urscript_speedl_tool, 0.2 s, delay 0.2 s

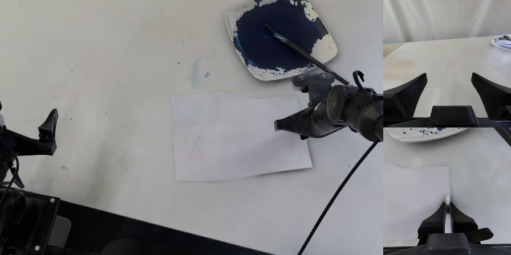R 250 704 272, -2 98 19, 100 1 8, 8. L -309 574 254, 10 40 91, 98 9 -15, 100. Camera 723, 0 93 36, 100 0 0

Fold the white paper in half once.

speedl(in_tool([0.046, -0.055, -0.204, 0.00, 0.00, 0.00]), a=5) # right
rq_move(255) # right
speedl(in_tool([0.000, 0.000, 0.000, 0.00, 0.00, 0.00]), a=5) # left
rq_move(0) # left
